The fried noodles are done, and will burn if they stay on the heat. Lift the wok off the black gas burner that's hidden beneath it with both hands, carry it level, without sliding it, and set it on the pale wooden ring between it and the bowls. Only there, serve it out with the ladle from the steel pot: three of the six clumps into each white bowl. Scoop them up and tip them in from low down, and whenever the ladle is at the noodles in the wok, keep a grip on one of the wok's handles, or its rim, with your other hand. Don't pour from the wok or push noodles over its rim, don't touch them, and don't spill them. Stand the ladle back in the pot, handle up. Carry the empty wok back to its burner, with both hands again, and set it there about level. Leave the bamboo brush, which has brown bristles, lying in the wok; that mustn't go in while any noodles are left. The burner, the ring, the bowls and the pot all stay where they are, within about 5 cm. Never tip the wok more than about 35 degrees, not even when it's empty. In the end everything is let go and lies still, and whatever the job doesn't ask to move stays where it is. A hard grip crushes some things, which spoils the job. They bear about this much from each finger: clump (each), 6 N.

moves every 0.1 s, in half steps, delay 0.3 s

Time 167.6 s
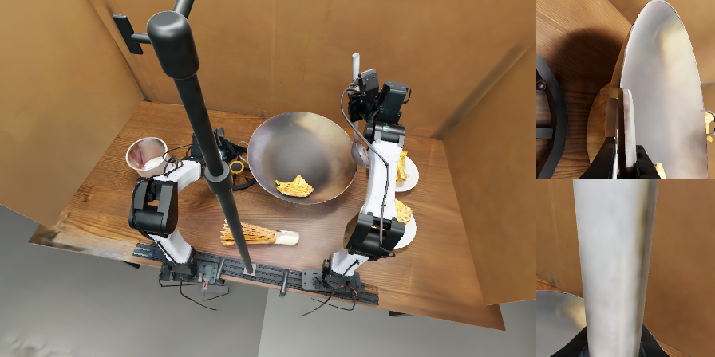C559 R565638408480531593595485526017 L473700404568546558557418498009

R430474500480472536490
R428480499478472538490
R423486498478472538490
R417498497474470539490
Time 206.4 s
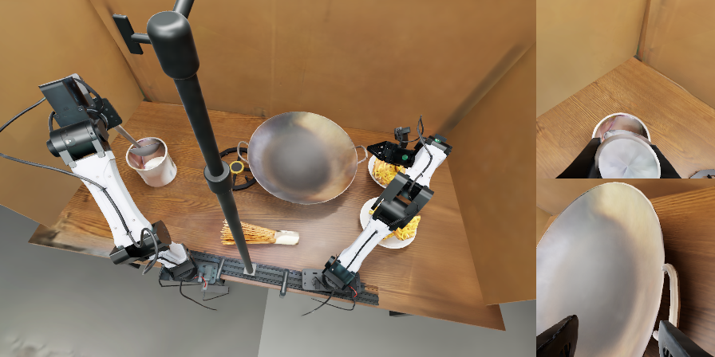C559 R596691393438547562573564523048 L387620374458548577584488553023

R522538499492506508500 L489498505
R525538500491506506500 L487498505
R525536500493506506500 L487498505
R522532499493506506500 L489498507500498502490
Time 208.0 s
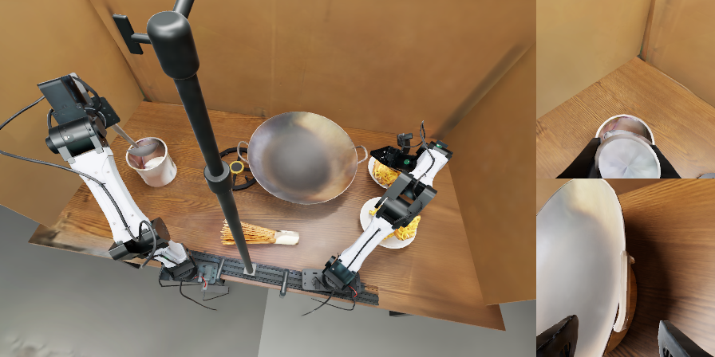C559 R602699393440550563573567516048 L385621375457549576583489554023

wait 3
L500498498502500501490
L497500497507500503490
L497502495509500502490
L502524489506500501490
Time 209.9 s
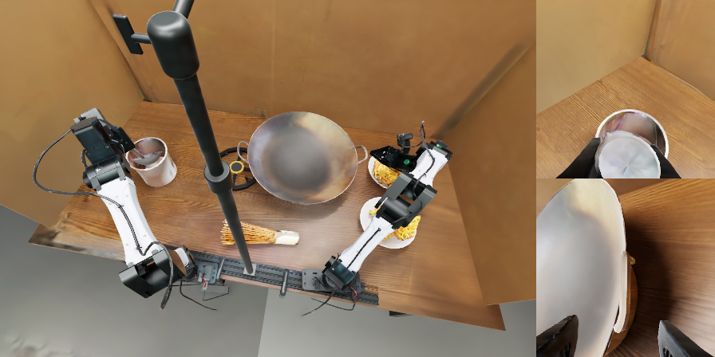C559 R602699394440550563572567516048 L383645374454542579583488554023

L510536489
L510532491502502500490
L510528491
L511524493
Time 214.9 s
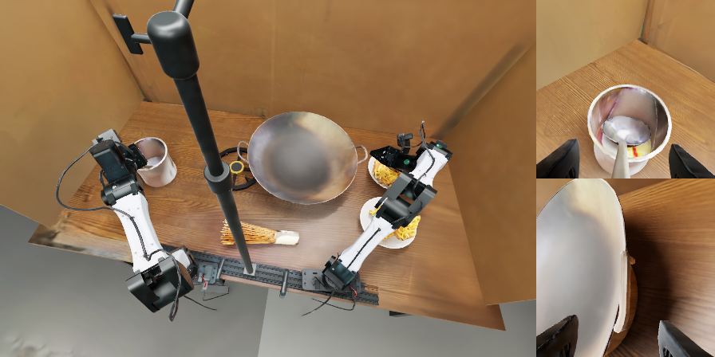C559 R602699394440550563572567516048 L386660372458543580584486552049

L533402465505504505500
L551428490505514503500
L567454513503524503500
L558480519500522502500
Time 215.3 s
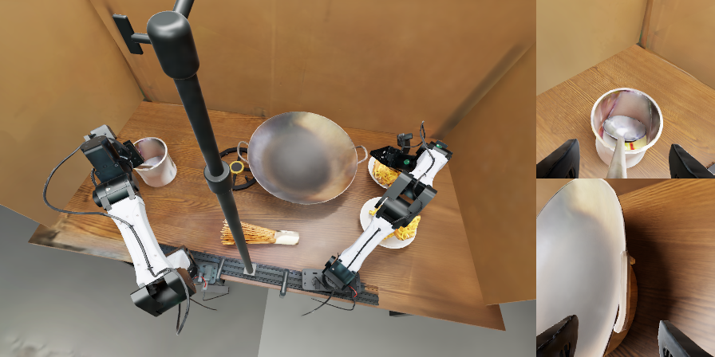C559 R602699394440550563572567516048 L390648365458542580584486552049

L560494521498524500500
L570502525496526501500
L574504526496528501500
L574514526493522506500
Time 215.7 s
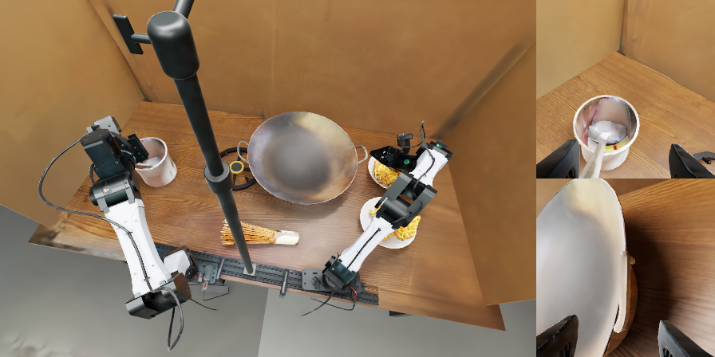C559 R602699394440550563572567516048 L399641366466540585590486542049

L571526524490516509500
L565536524488512509500
L553554524482502512500
L550570527479498515500
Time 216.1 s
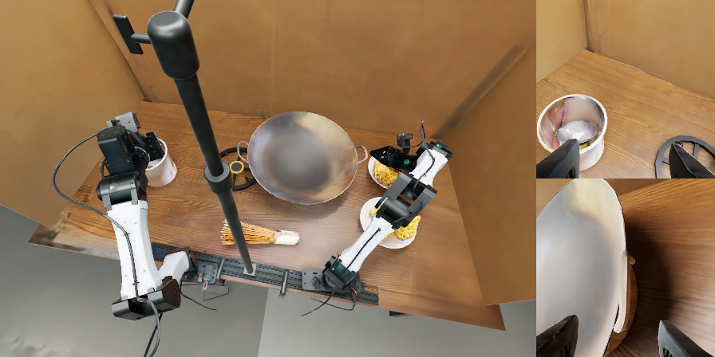C559 R602699394440550563572567516048 L413641370481540590596487526049

L548576530477494518500
L524560523483490514500
L524554521485490516500
L534556521484492518500
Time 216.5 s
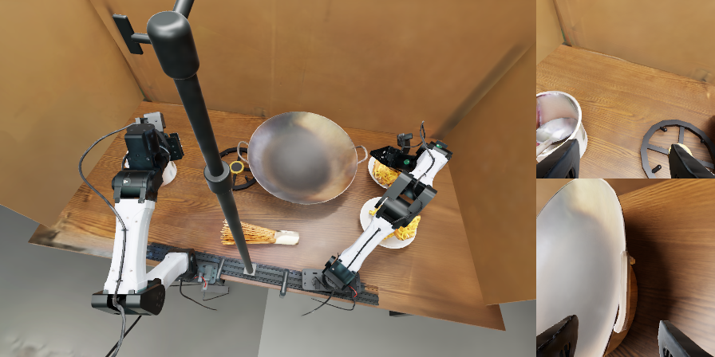C559 R602699394440550563572567516048 L426647373487545588598494517049

L549568525480496519500
L531560519483494516500
L529560518486492518500
L537560516484494518500
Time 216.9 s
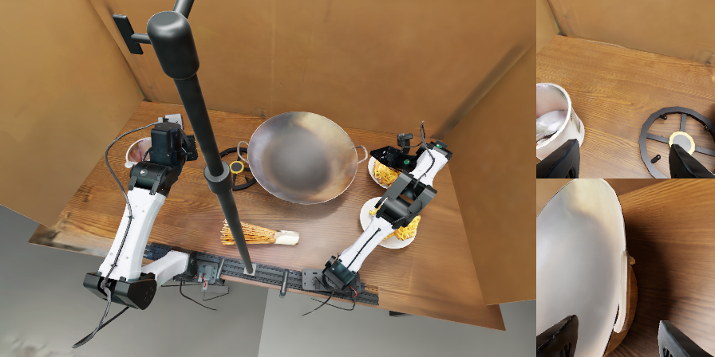C559 R602699394440550563572567516048 L434654377485551585599502516049

L551570523480496521500
L535558516485496516500
L535550516488496517500
L539548516488496517500
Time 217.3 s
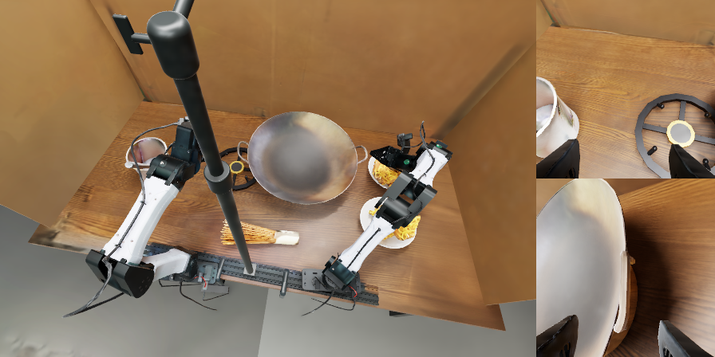C559 R602699394440550563572567516048 L443662380482556581598510515049

L555560522482498521500
L539542517487496515500
L540532519493496514500
L544532520493498516500
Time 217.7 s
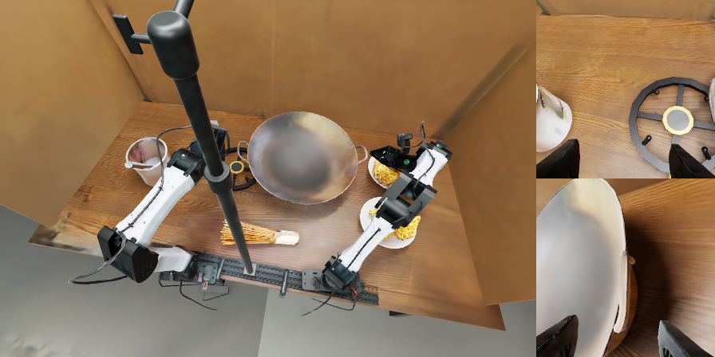C559 R602699394440550563572567516048 L451671383479562576597519512049

L557544525488500519500
L541540519490498517500
L535532518493498514500
L532524515495498514500
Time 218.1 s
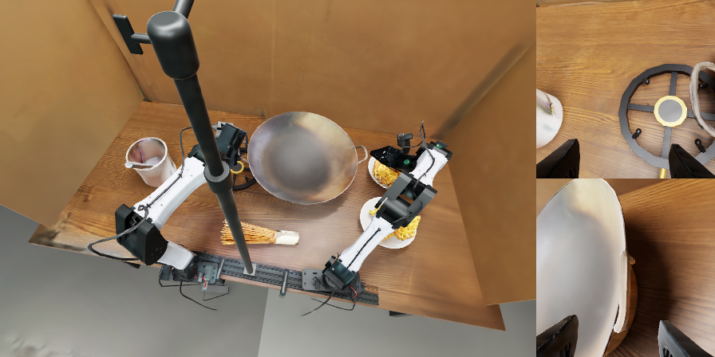C559 R602699394440550563572567516048 L459678386476566571596526508049

L535524516495500514500
L532528515495500514500
L526522512496498511500
L519516510498498511500
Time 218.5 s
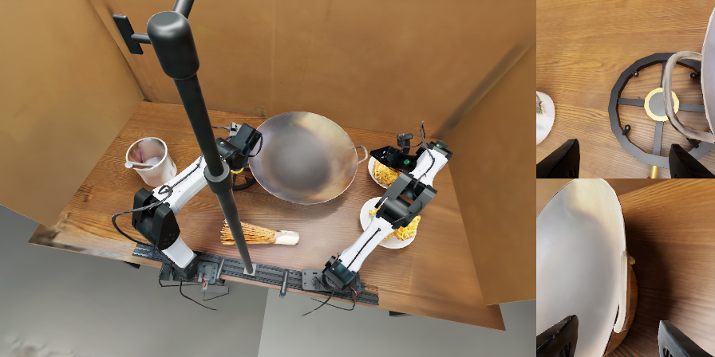C559 R602699394440550563572567516048 L466684389473569567595532505049

L516512508498498511500
L514512507498498511500
L514512507498500509500
L514514507498500509500
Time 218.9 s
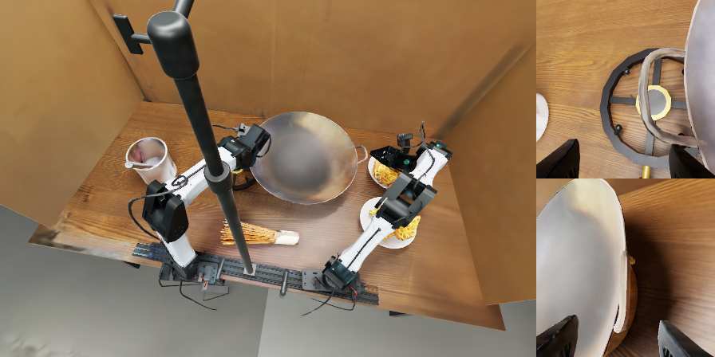C559 R602699394440550563572567516048 L470688391471570565594535504049

L514514507498500511500
L514514505498500509500
L509510502500500508500
L502506501500498508500
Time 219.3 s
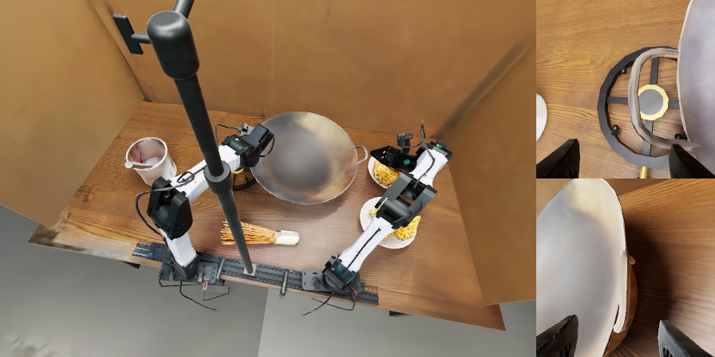C559 R602699394440550563572567516048 L472689392470571564593537503049

L502504501500498508500
L503504503502498508500
L503506503502500508500
L502506501
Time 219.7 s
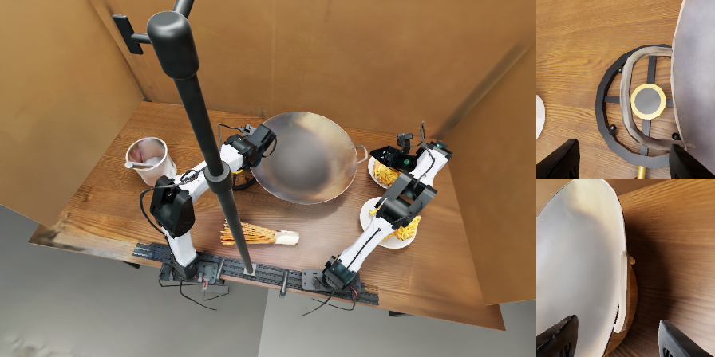C559 R602699394440550563572567516048 L473690392470571564593537502049

hold
hold
hold
hold
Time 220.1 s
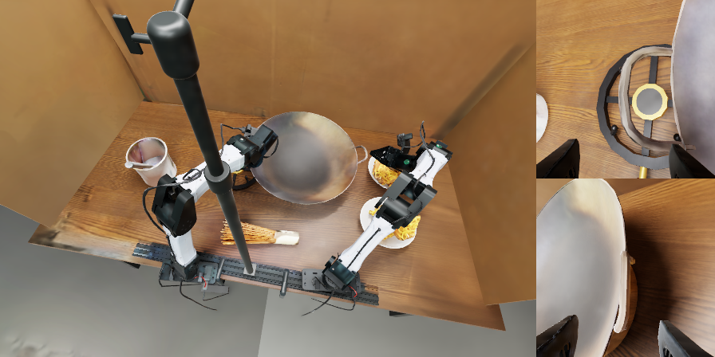C559 R602699394440550563572567516048 L474691392468570564592540502049

hold
hold
R495502505500500500484 L497506505500500498482
R490506511500500500484 L495512512500500500482
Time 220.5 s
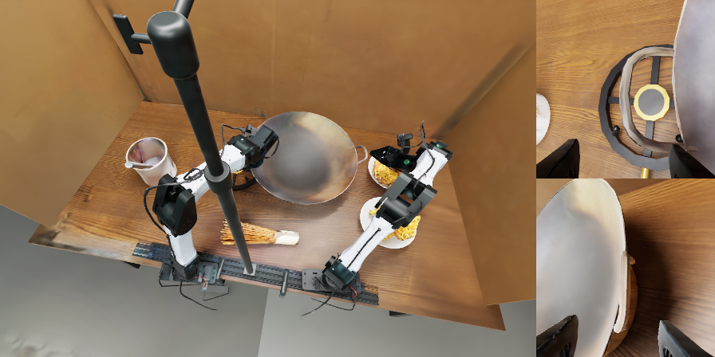C559 R602699394440550563572567516048 L474691392467569564591541503049

R476514522498500500492 L485526524498500500491
R470518528 L476540528
R463512525 L471544523493498504500
R462506523497500503500 L471548517489500507500
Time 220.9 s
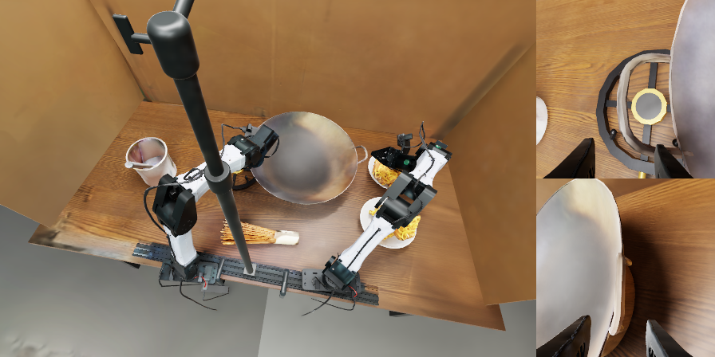C559 R602701394441549564573566516033 L475691394468568566592539504032

R470502520 L477544514491500504500
R471498517 L478542511490502502500
R473492517 L478540509490500502500
R475488514 L480536509490502502500
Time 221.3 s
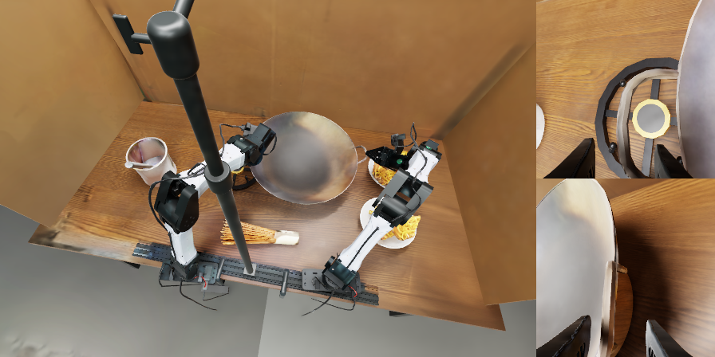C559 R599705398440549564572567516033 L473694398467567566592539505032

R480486511 L482532504492502502500
R480486511 L482532504492502502500
R480484513501500494500 L481534505490500502500
R478486513501500494500 L481534507490500502500
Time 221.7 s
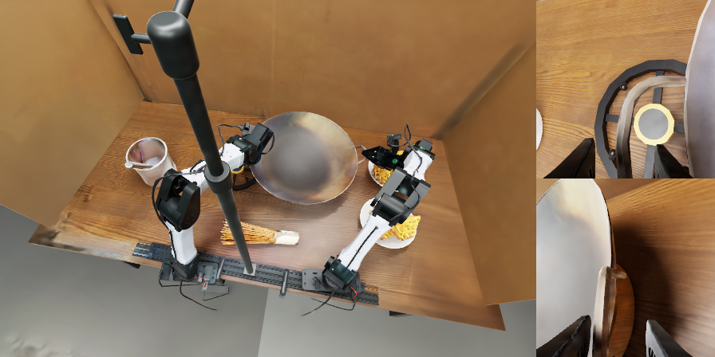C559 R597708401440548564571569515033 L471697401467567566592540505032

R480484509 L482530504492500500500
R485478506501500494500 L485524499492502500500
R488474503503500493500 L487520497492502500500
R491472504504498493500 L486520495492500500500
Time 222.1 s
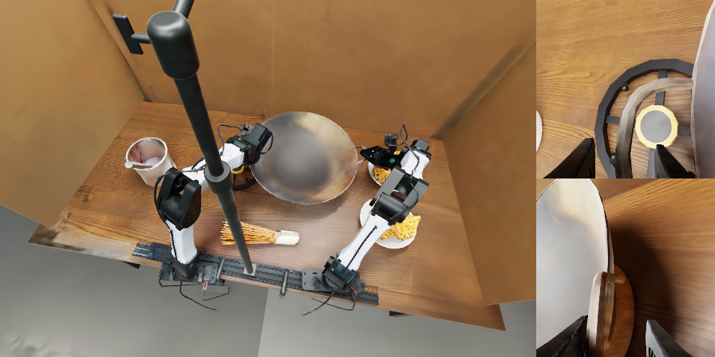C559 R595709402440549564571569514033 L470699402466567566591541505032

R488470503504498493500 L486518495494500499500
R489468505504498493500 L486518495494500499500
R490470502504498493500 L489516496
R494476501503498495500 L493508497
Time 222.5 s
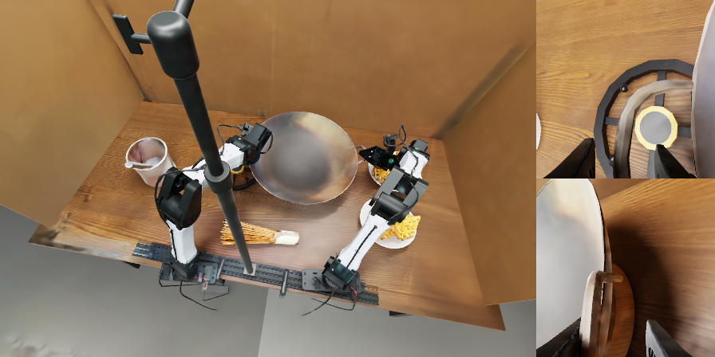C559 R595710402440549564570570513033 L470699403466568565591541505032

R498490500 L493506496
L495502497
L497500497
hold
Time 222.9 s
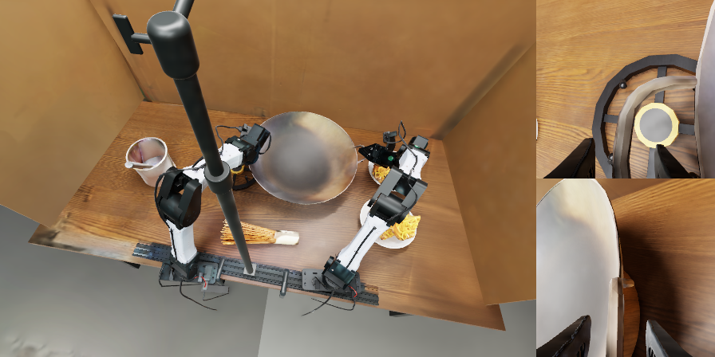C559 R593706402441549564572568514033 L469701403467569564592540504032

hold
hold
R501498504
R503498503
R501498504
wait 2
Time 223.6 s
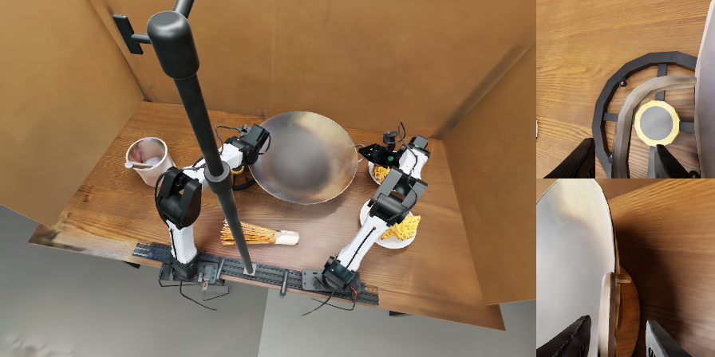C559 R593706402441550564572568514033 L469702402467570564591540503032

hold
R502504501502500500468 L498496500500500500468
R502504500500500500468 L500496500500500500468
R504506499500500498490 L498496500500500502483
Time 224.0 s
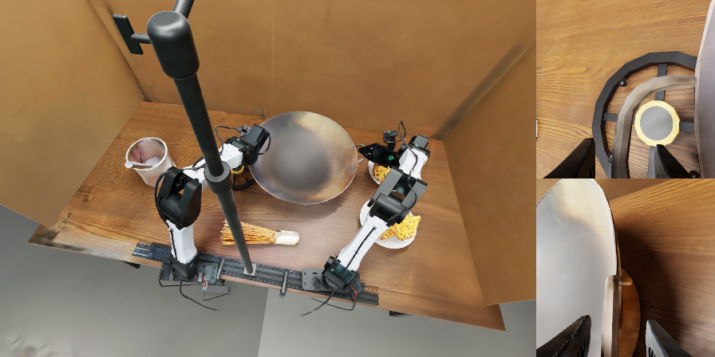C559 R593706403441550564572567514033 L469702402467570564591540503032

R508506500501502496493 L498500499497504505484
R506506501499502496493 L498500499497504505484
R506506499500502498493 L498500499497504505490
R506506499 L498500499499504504490
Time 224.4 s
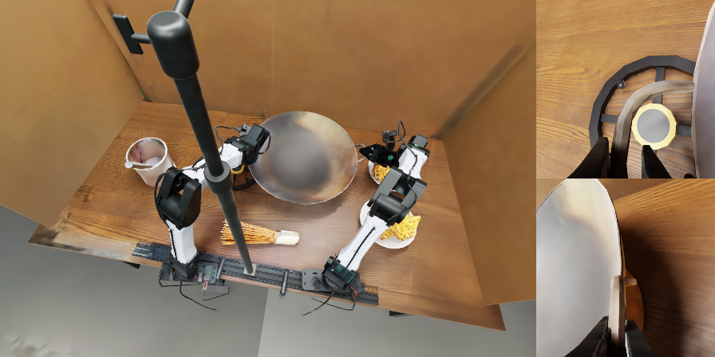C559 R593705403440549563572568515008 L469701403468570564592538506016

R506506499 L498500499499504504490
R504506499 L498500499497504505490
R502506500 L498500499497504505490
R502506500
R502506500
R502506500
R502506500
R502506500
R502506500
R502506500
R501506498
R501506498
R501496498 L498490500
R501486498 L498482499499504504490
R500464498 L498458500
R500440500 L496436501
R486416503 L484420510
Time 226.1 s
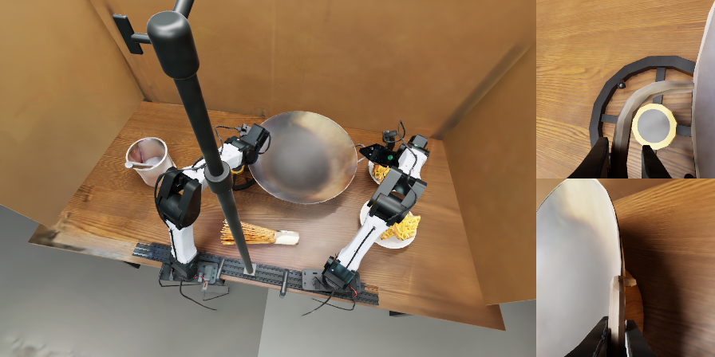C559 R592705403440549564571568515008 L469701403467569564592538506016

R477394507509502494493 L474406521506506501490
R456390504513506493493 L454406529510510500490
R440386500514508490493 L438408533512512497490
R443398493513508493493 L441416528512512499490
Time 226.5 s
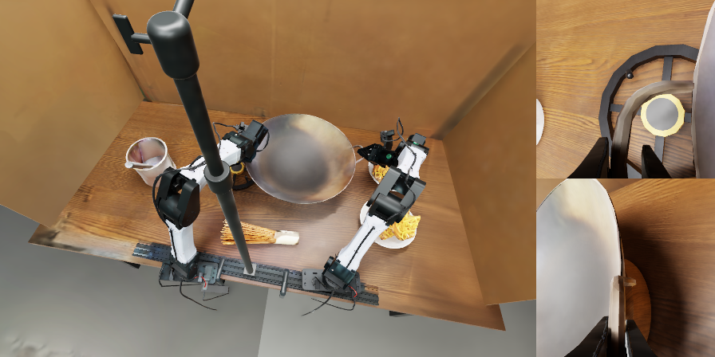C559 R590705402439552560570571511008 L466698401466573559592540504016

R436424489509506496493 L436434523510514500490
R433446487507508496493 L434454526508514500490
R429458486505508497493 L429466523504514499490
R425458485505508495493 L423466522504514499490
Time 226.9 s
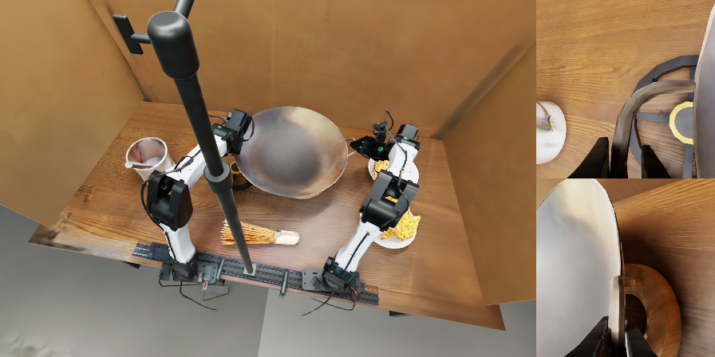C559 R579695403442552562572569510008 L456691405467573560592540503016

R423454485507508494493 L424464524508516498490
R427452486509508494493 L426464526508516498490
R425452487507508494493 L426464526508516498490
R425456487507508494493 L426464528508516498490
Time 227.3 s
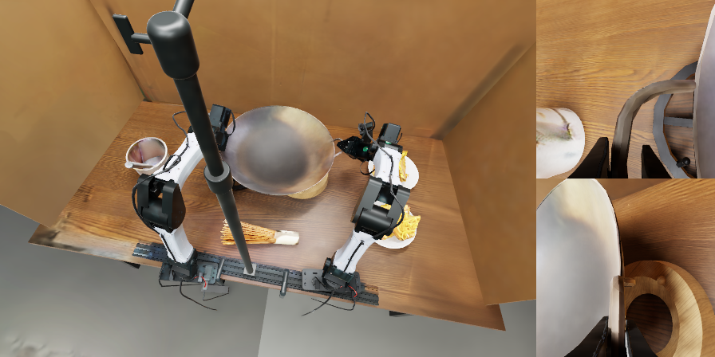C559 R566695402444554563573569506008 L443691408469574560592540499016

R427456486509508494493 L429466529510516498490
R427458486509508494493 L429464531510516498490
R427458488509508494493 L430466533510516498490
R432458489509508494493 L433466537512516497490
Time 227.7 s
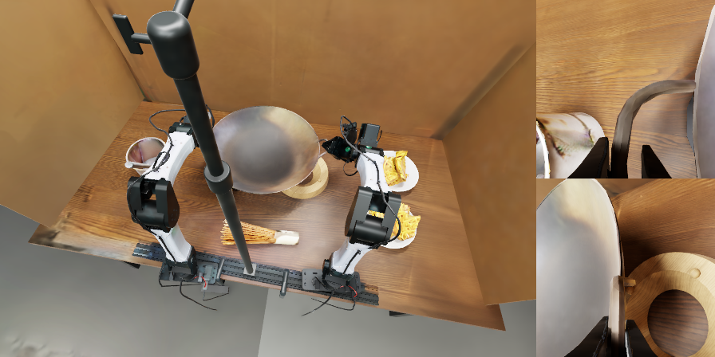C559 R551693400447556564573568502008 L428691411472576559592539495016

R432458491510510491493 L434466544511518495490
R432460491510512491493 L436468550511518495490
R447462492510510491493 L448470551513518495490
R455470494512510491493 L454476548513516495490
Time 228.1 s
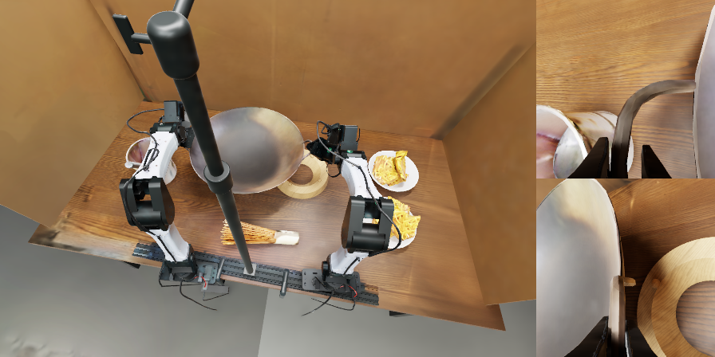C559 R536693399448557564574568499008 L413691412473577558592538492016

R458472496512510491493 L456478549514516497490
R472480496512508491493 L473484550516516496490
R490486500514508490493 L486492544516514496490
R504496499514506490493 L503498538516512496490
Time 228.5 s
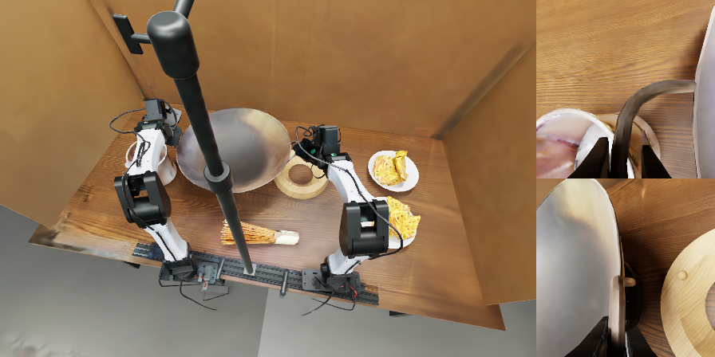C559 R524693397451558564574567496008 L402692414475578558592538489016

R512504499512504491493 L510510533513512495490
R514516497510502489493 L510524526509510496490
R514520497508502492493 L510528524509510496490
R512514499508502492493 L510520524509510496490
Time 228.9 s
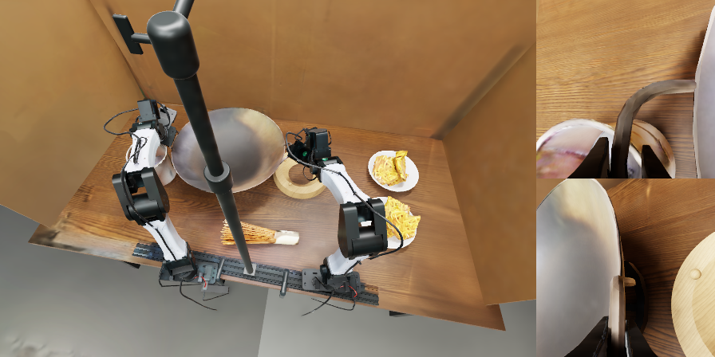C559 R519696397452557567574567496008 L397695417477577560592538488016

R513512501508500492493 L507518523509508496490
R512510505508500492493 L507514523509508496490
R512508505508500492493 L506512523507508496490
R510508506506500492493 L506510523507508496490
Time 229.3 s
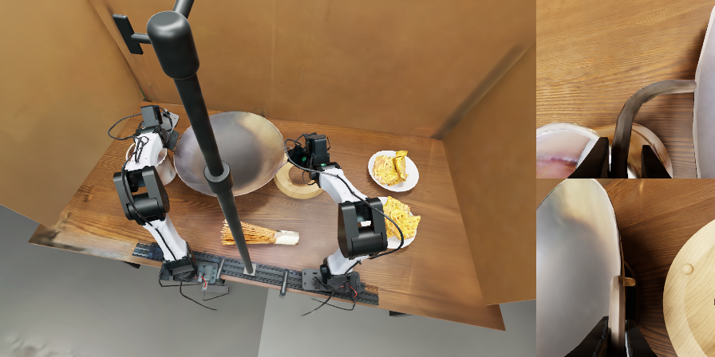C559 R520701396453557568574567495008 L398700417478576560592537487016

R510504506506500492493 L506508523508508498490
R512504507508500492493 L505510521508506498490
R512508505506500492493 L505514521507506496490
R511510504504498493493 L505514519505506497490
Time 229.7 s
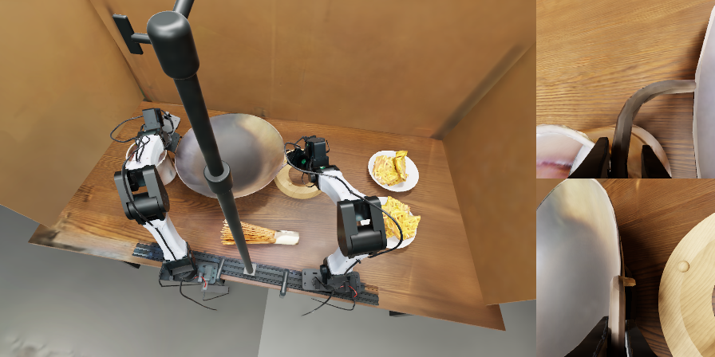C559 R520704396453557568574567495008 L398703417478576561592537487016

R511508504504498491493 L506514515503506497490
R511508502502498491493 L506514515503506497490
R511508502502498491493 L504514516503506497490
R511508502502498491493 L504514516503506497490
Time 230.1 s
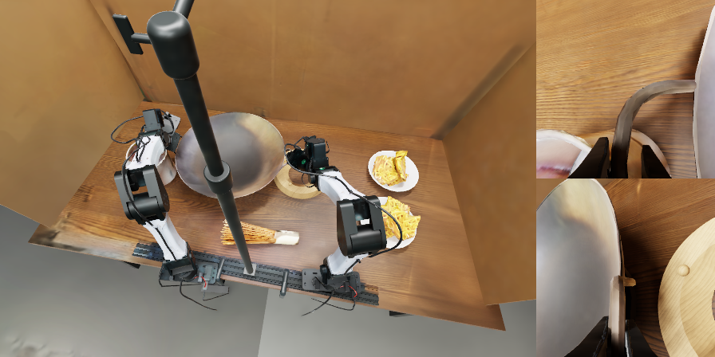C559 R520704397454555569574567496008 L398703418478575562592537487016

R511508502502498491493 L506514515503506497490
R511508502503498493493 L505512513503506497490
R509508502503498493493 L505512513502506500490
R508510500501498494493 L505510511502506500490
R508510498501498494493 L503510512500506500490
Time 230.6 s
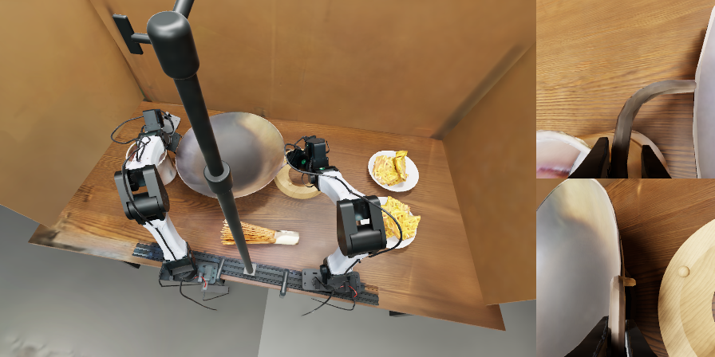C559 R520704397454555570575567497008 L398703418479575563592537487016

R508510498 L502510510500506500490
R508510498 L502510510500506500490
R506510499 L502510510500506500490
R506508499 L502508508
